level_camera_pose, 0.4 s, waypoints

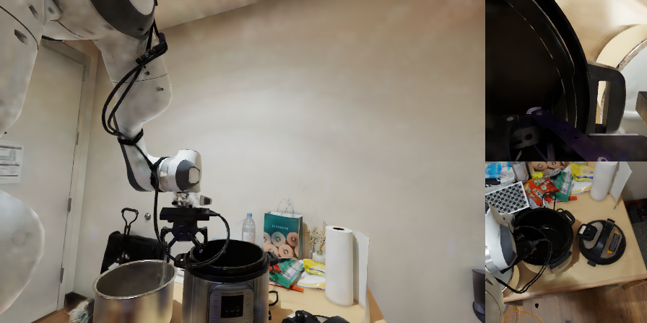R -176 274 638, 0 100 0, -98 0 -17, 83. Camera 487, 0 -8 100, 100 -4 0
R456568409500600500402500483083

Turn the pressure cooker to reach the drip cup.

R458552414502600499402501483070
